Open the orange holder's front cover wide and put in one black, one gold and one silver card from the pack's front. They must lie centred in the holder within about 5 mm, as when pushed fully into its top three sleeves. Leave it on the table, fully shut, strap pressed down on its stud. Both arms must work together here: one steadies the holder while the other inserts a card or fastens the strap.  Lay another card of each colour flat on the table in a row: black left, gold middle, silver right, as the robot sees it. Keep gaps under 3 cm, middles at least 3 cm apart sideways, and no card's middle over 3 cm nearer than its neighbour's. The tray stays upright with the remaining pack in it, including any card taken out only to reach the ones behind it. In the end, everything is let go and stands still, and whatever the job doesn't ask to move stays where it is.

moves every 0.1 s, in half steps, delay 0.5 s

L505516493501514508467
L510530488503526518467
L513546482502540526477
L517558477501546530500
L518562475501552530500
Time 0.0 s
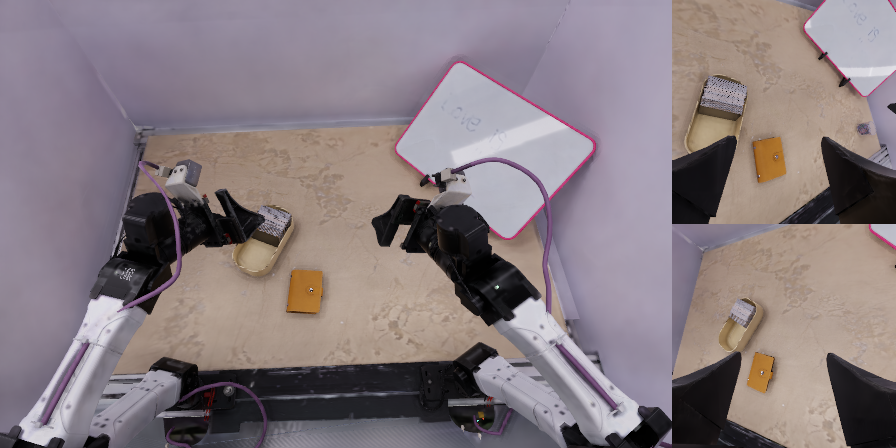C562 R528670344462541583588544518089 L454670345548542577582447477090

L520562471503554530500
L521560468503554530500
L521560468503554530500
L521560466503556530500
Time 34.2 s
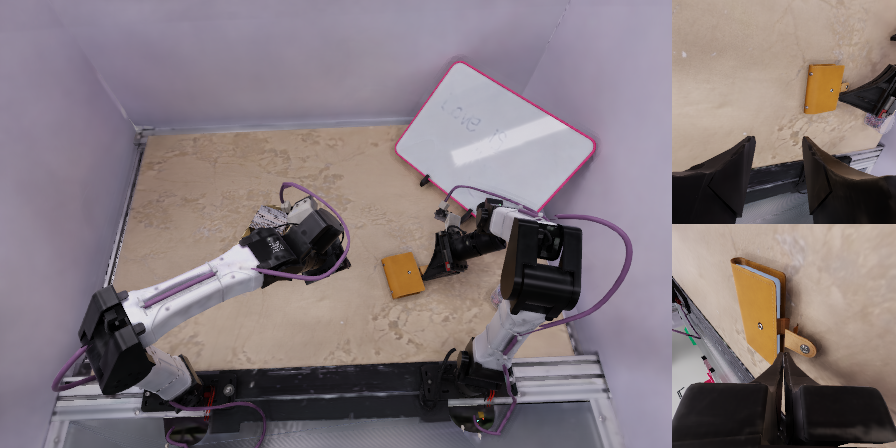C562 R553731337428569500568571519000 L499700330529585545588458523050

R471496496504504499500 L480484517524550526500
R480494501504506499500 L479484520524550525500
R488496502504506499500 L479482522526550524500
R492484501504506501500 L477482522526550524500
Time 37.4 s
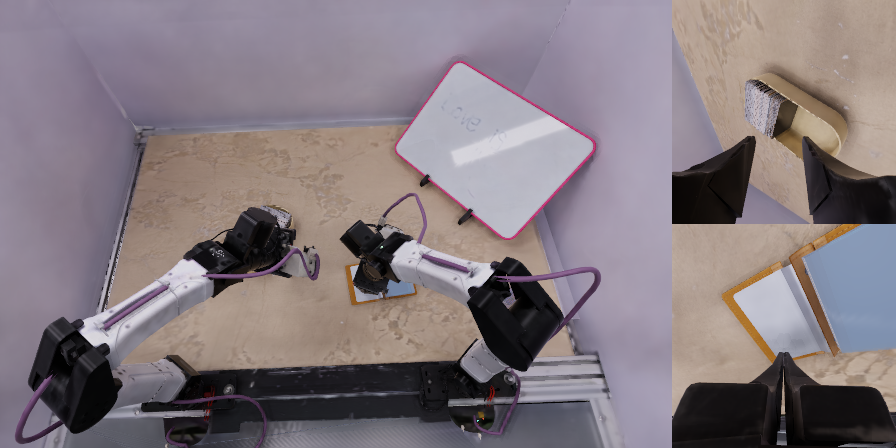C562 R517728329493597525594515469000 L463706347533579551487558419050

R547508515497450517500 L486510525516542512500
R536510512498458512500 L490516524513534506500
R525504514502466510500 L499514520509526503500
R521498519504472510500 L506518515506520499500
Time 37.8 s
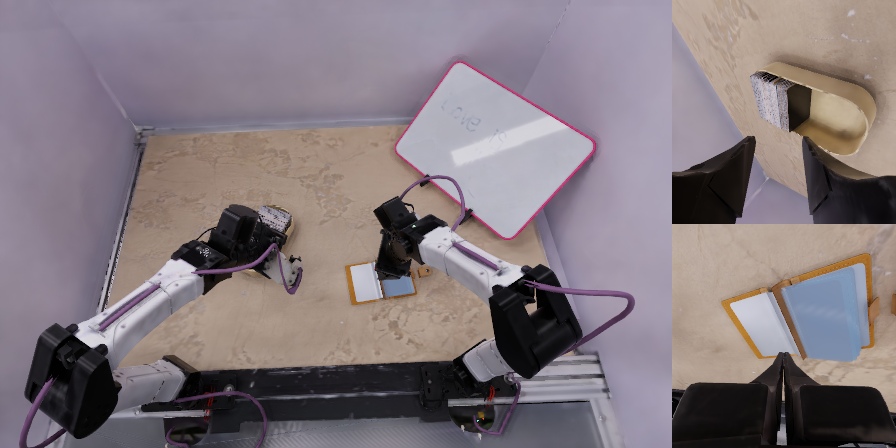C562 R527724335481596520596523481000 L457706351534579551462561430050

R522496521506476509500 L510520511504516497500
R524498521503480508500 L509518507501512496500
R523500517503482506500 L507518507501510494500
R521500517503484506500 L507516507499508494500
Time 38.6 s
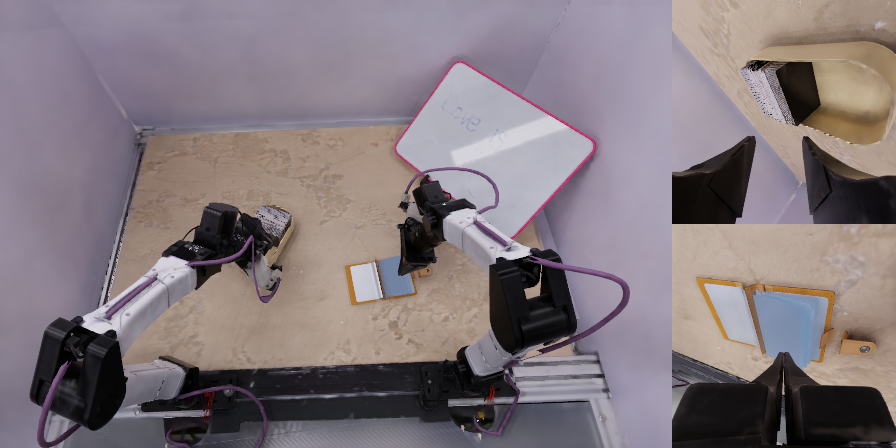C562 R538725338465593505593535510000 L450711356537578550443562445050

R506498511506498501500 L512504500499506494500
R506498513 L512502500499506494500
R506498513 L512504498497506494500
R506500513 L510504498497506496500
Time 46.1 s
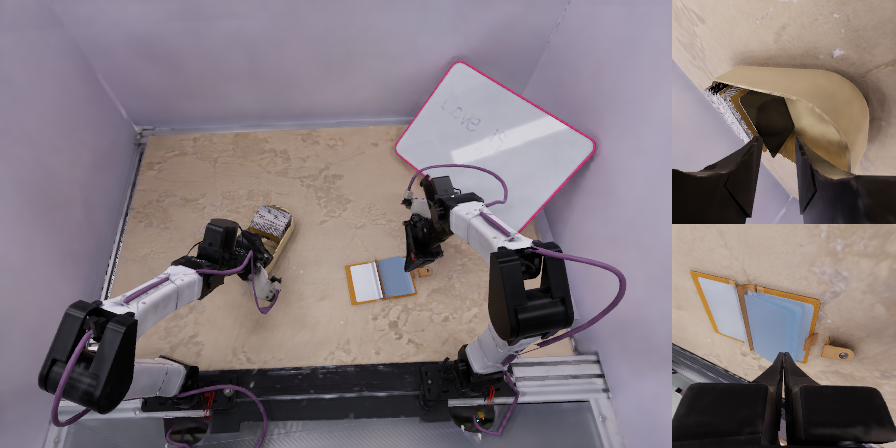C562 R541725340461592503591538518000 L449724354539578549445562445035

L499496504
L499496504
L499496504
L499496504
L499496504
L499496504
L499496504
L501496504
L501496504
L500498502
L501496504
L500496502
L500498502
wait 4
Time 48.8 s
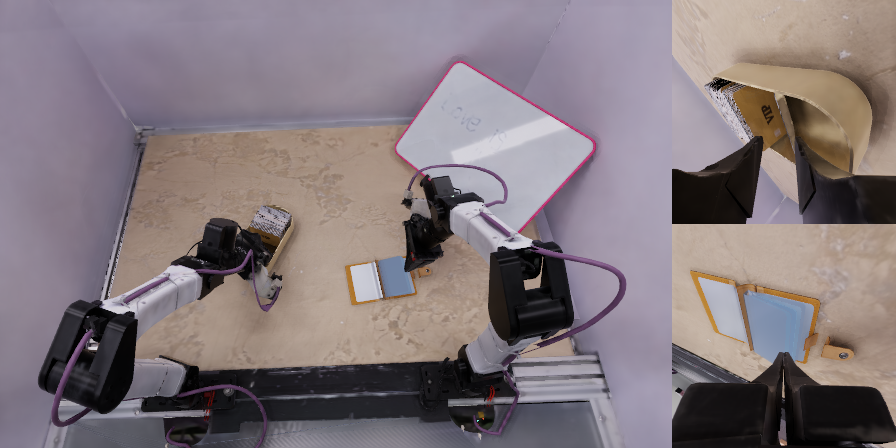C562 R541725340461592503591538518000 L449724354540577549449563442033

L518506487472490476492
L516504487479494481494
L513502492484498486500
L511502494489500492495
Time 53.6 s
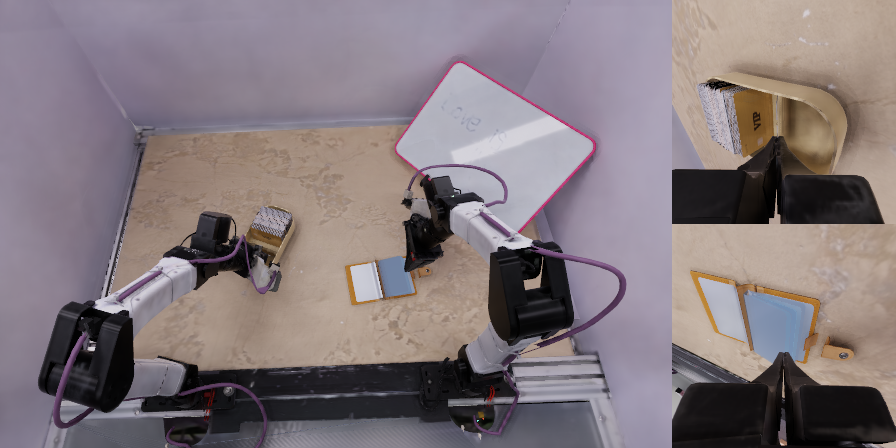C562 R541725340461592503591538518000 L452722348553577536471556423000

L480496515509492507500
L481492519511492506500
L481488521513492506500
L483486521513492506500
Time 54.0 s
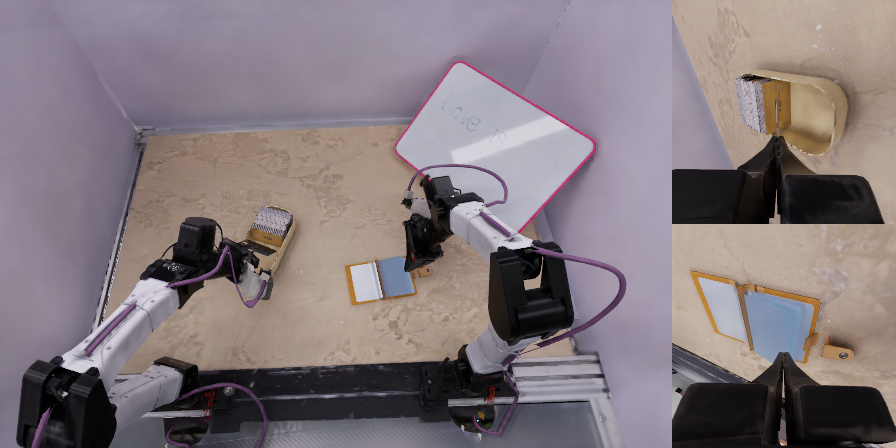C562 R541725340461592503591538518000 L451709343557570543473565430000

L487486520513494506500
L489486518513494506500
L492488513511496504500
L495490509506498501500
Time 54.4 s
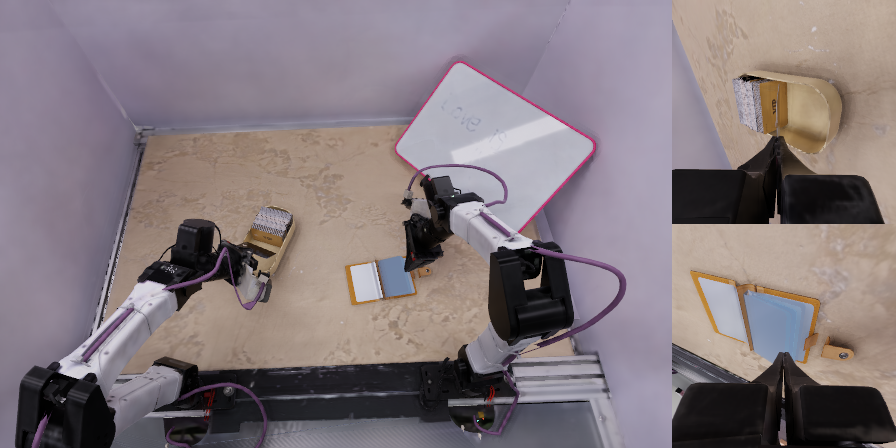C562 R541725340461592503591538518000 L451710342557571542473564428000

L501494504
hold
hold
hold
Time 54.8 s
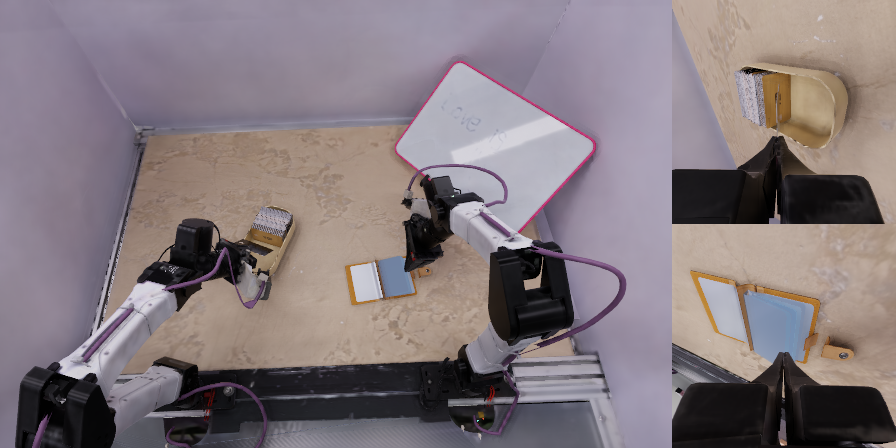C562 R541725340461592503591538518000 L449709344554571546473566430000

R500500500500498500506 L508478499491494493500
L514456500481486485500
L530452497472478476500
L543462493465470469500
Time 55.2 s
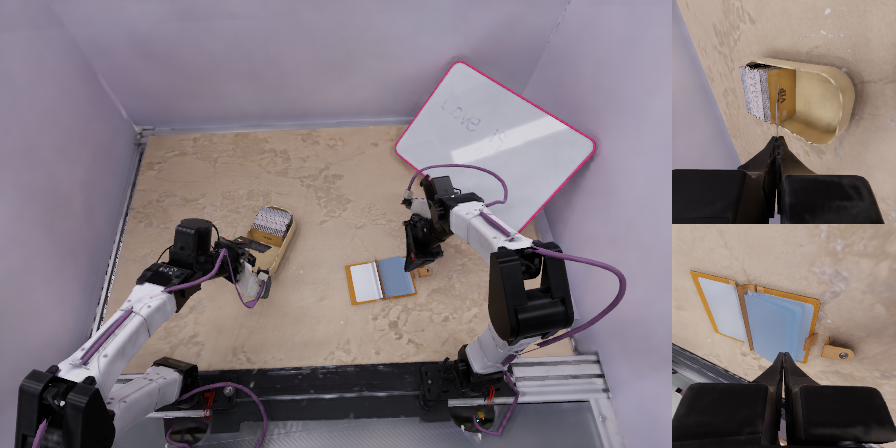C562 R541725340461592503591538518000 L449709345553570548474567431000

L553492479454468467500
L558510472448466466500
L553506477448464466500
L554496483452462465500
L554494485454462465500
L556494485454462465500
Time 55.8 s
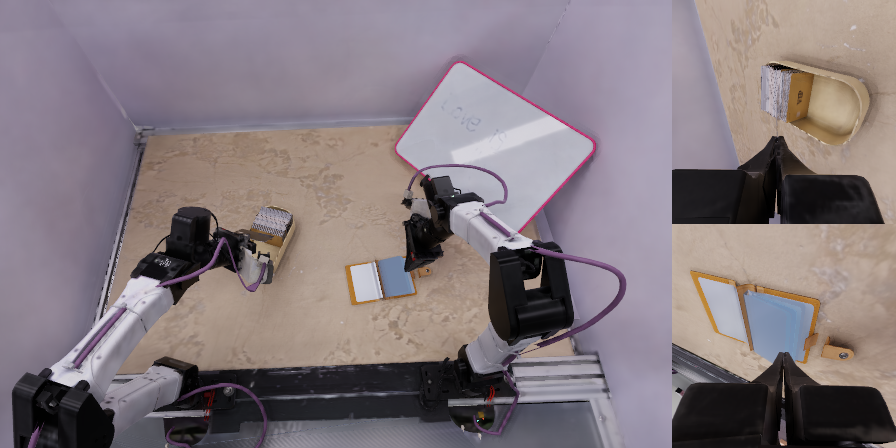C562 R541725340461592503591538518000 L452701346555567549487565425000

L557492487456462464500
L558488493458462464500
L560486495460462464500
L562484496460464462500
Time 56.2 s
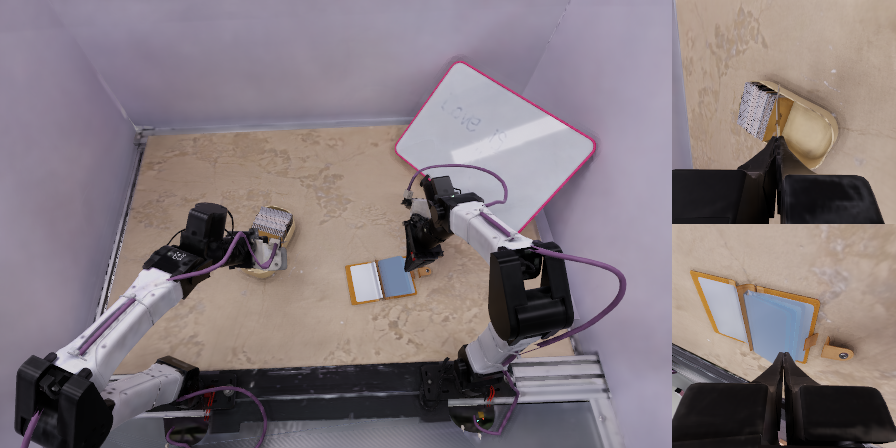C562 R541725340461592503591538518000 L459702344559568543507548413000

L562484496460464462500
L564484496460464462500
L566482494461464460500
L568482493461466460500
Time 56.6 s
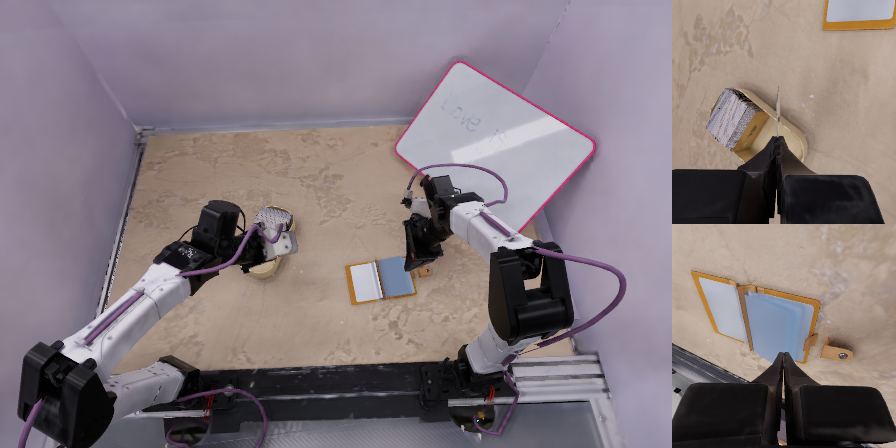C562 R541725341461592503591538519000 L466703341562568539528527408000

L568484493461466460500
L565490492459466460500
L565496488459466460500
L564498484457466460500
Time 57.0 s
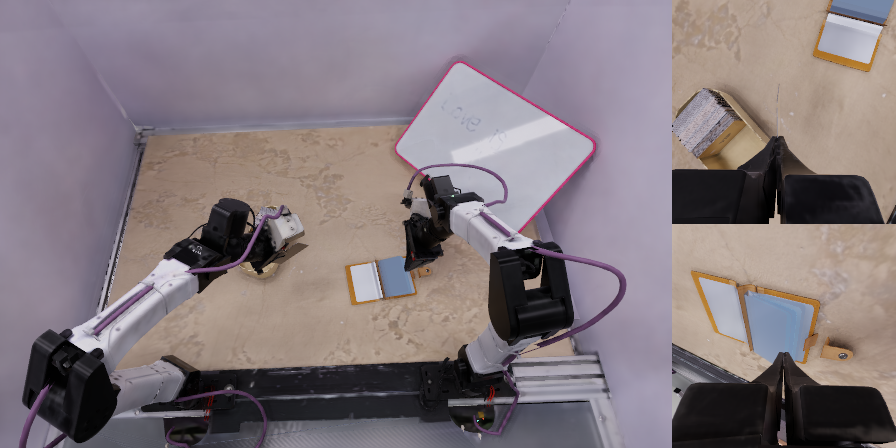C562 R541725341461592503591538519000 L472704340564566538547505412000

R500510500498502500500 L562504480458466462500
R500516500498504500500 L560508480456466463500
R500522502498506500500 L558508483458466464500
R500526502498508500500 L559508487458464464500
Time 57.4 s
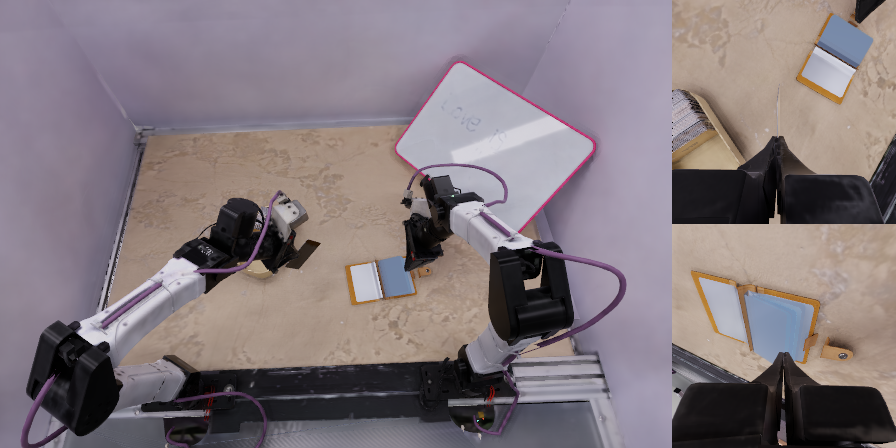C562 R541725341461592503591538519000 L480702339568561539560483422000

R500528500500508500500 L559510491460464464500
R499528496498508500500 L560512493460464464500
R501530492496506499500 L558518497460462464500
R502530489496506499500 L559518499460462464500
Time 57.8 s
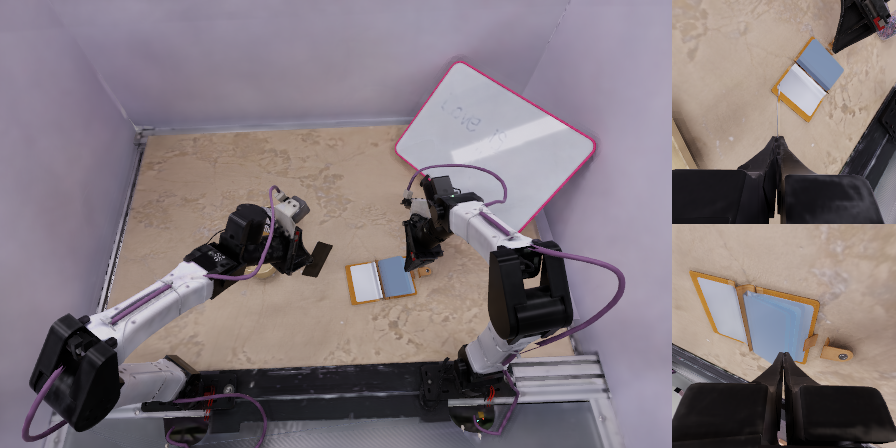C562 R541726341461592502591538519000 L487703336572557539566459437000

R502526488496506499500 L559520503461462462500
R502522488496506499500 L558520507461462462500
R502518488496506499500 L556522511463462461500
R502516488496506499500 L557522513463462461500
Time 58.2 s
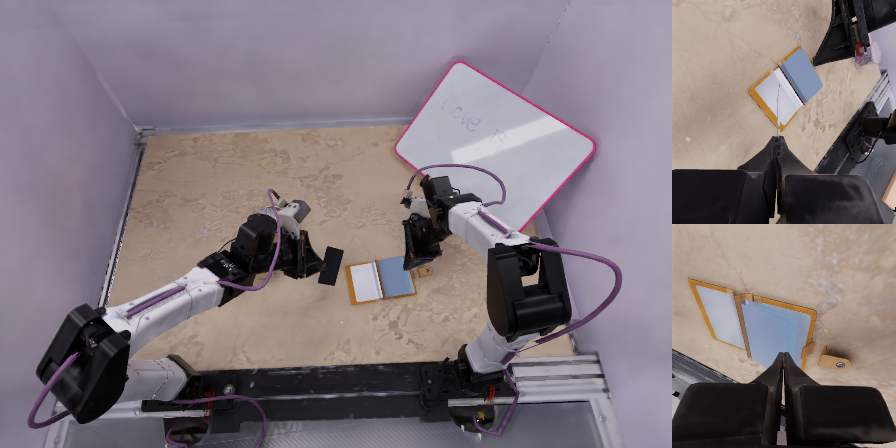C562 R541727342461592504591538519000 L494706334574554540567439458000

R504516485496506499500 L559522515470468466500
R504516485494506499500 L557520515479474471500
R504514487494504499500 L553516514486480476500
R501508496 L547508513491484481500
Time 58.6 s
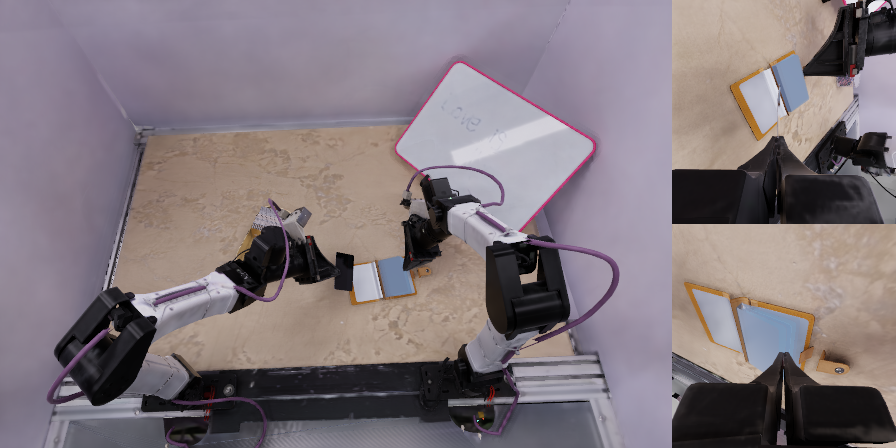C562 R541729342461592504591538518000 L501712333575551542562424482000

R502504498 L541502514496490485500
L537498514500492488500
L537494514502496489500
L536492512505496491500
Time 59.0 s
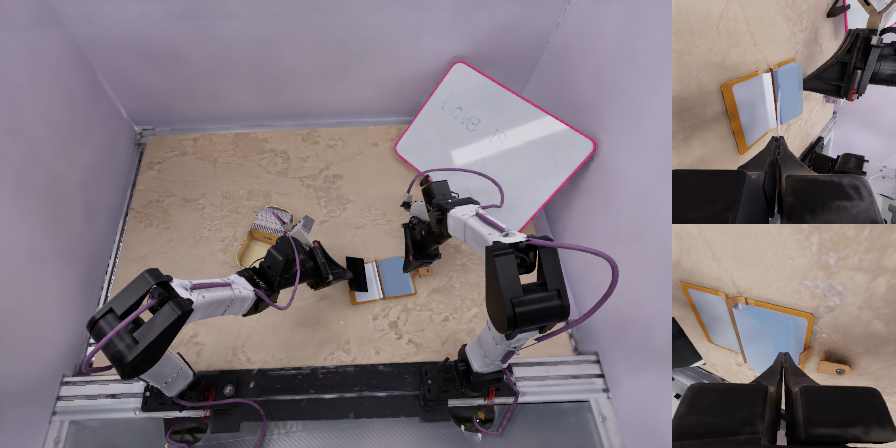C562 R541730341461592504591538517000 L508719334575549545554416503000

L536490512505498491500
L534492511505498491500
L532494511505498493500
L530492509505498493500
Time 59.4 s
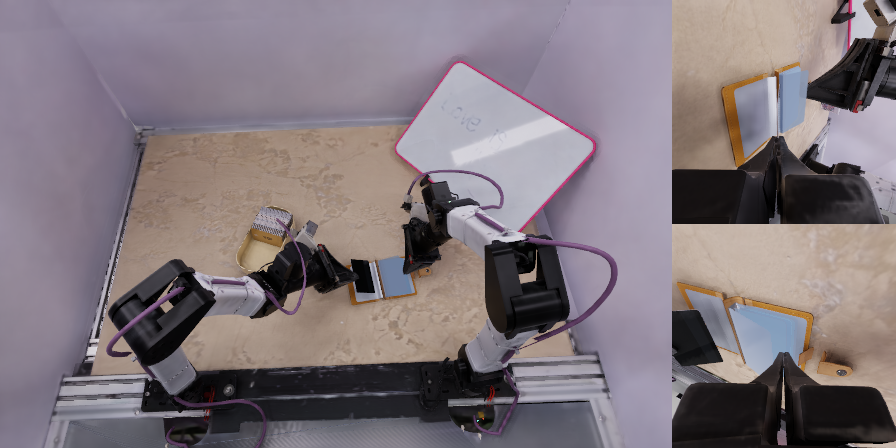C562 R541731341461592503591538515000 L511723334574549546551414509000

L526486508503498493500
L524484508503498493500
L521484507503498493500
L519484507503498493500
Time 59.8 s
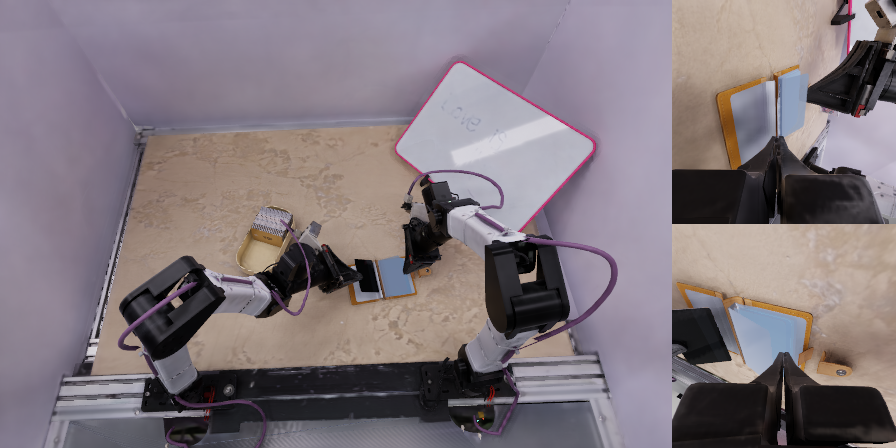C562 R541731341461592503591538515000 L513725335574548547550414509000

L519486507503500493500
L517488505
L511492504
L504498499
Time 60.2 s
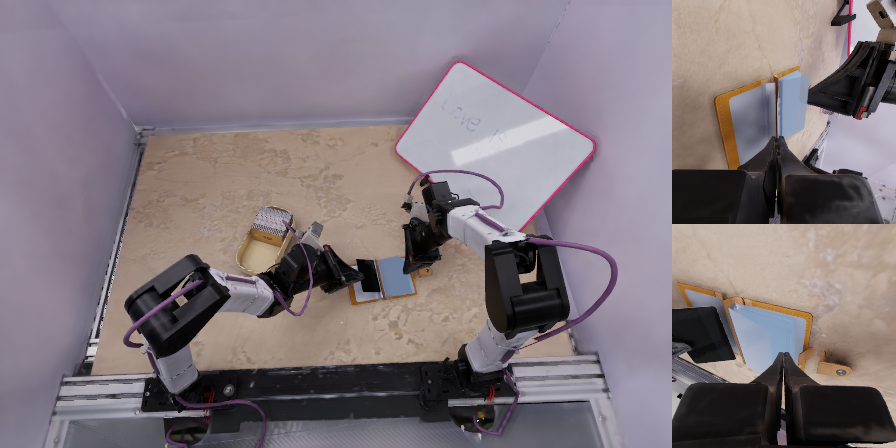C562 R541731341461592503591538515000 L514725335574548547550414509000

hold
hold
hold
hold
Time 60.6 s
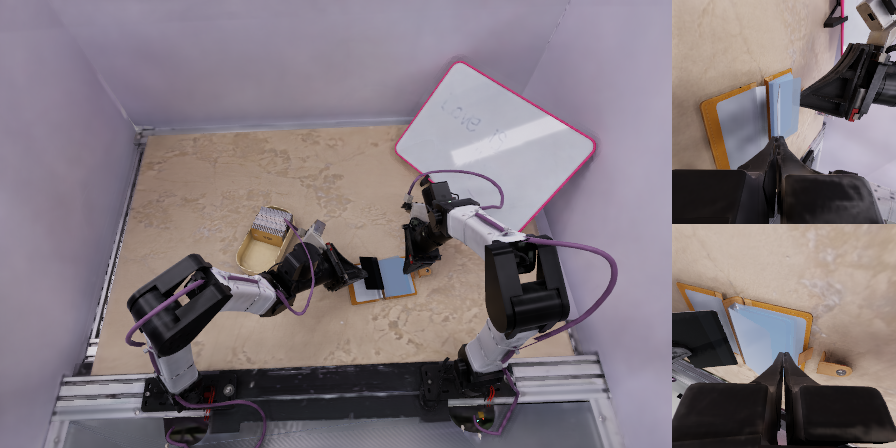C562 R541731341461592503591538515000 L516723336575545548548412508000

L495502497
L491502493
L486500490500502502500
L482500487
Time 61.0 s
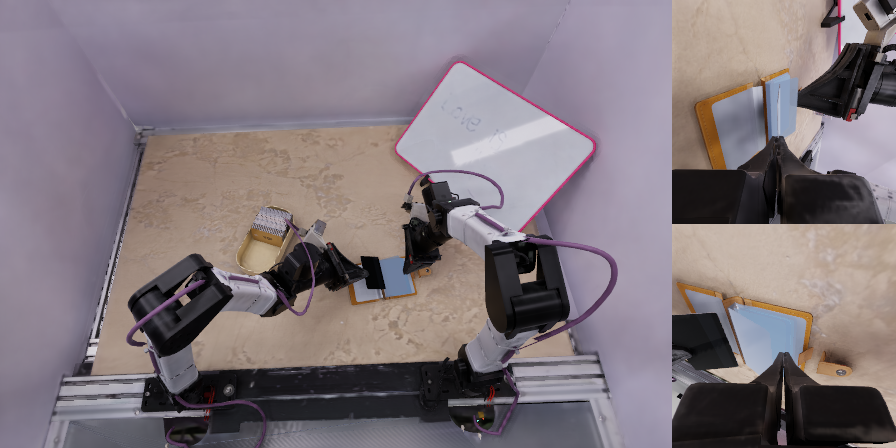C562 R541731341461592503591538515000 L517723336576545548547412508000

L488502486
L494504487
L500498490
L498498490
L497498492
L495498497
L493498497
L493498497
L493498497
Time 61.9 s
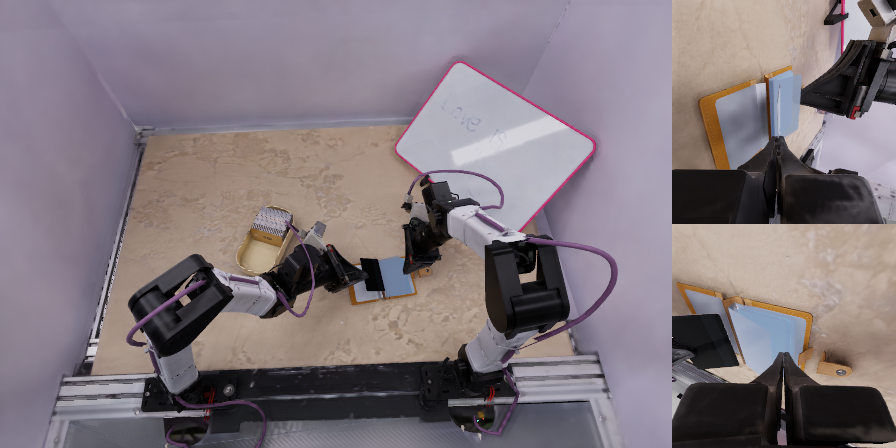C562 R541731341461592503591538515000 L516724335576545547547412508000

L493498497
L495498497
L496496499
L498492500
L498492500
L500494500
hold
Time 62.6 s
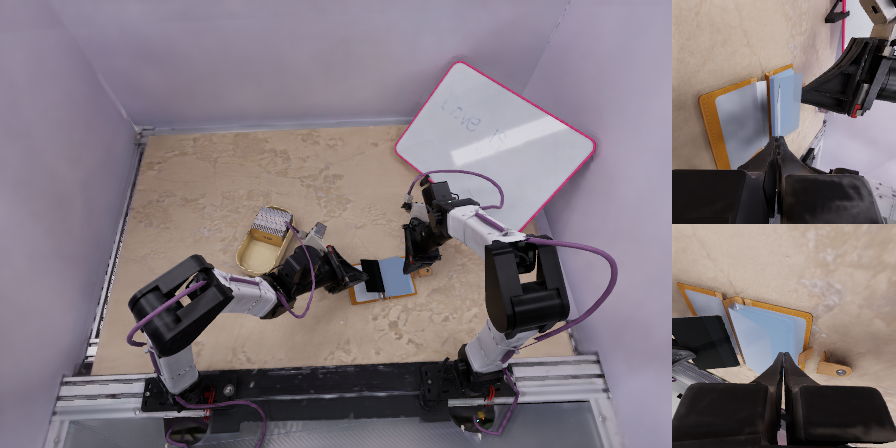C562 R541731341461592503591538515000 L516724334576546547548413508000

hold
hold
hold
hold
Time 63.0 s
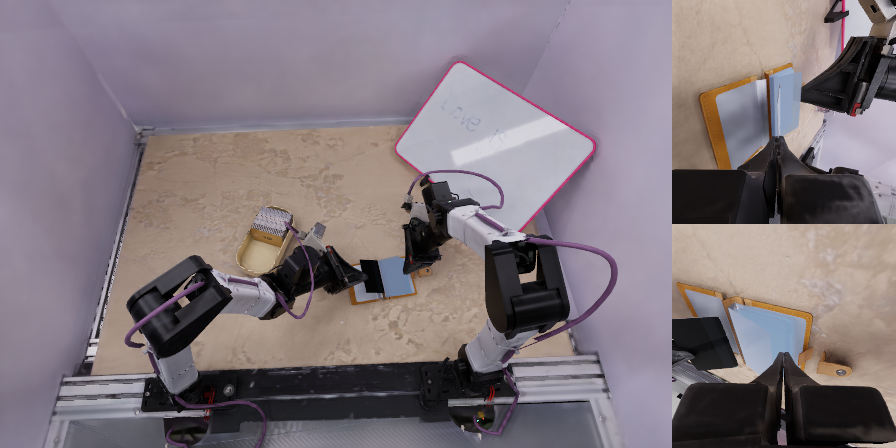C562 R541731341461592503591538515000 L516723334576545547547412508000

L504506499500502502500
L508510499
L512512500503504504500
L512516500
L512520500
L511522502
L511522502
L509518503
L509514503
